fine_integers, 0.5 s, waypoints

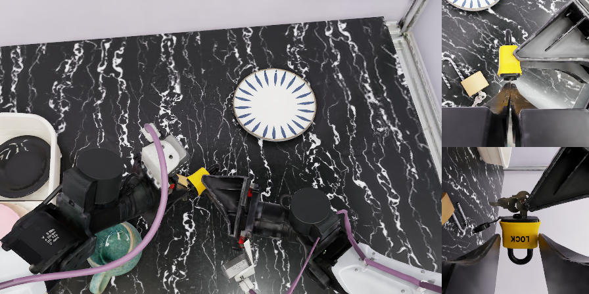R 279 -24 182, 30 95 -11, 5 10 99, 47. L 277 22 202, 44 -74 -51, -83 -55 8, 2. Camera 55 -33 847, 41 -2 -91, -9 -100 -1
27898,-2425,18198,3582,21792,19583,4670,27690,2245,20202,20891,-10720,11315,240

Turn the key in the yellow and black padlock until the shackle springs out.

27720,-2009,19029,6017,25121,17762,39,27376,1662,20536,21036,-13517,14046,0
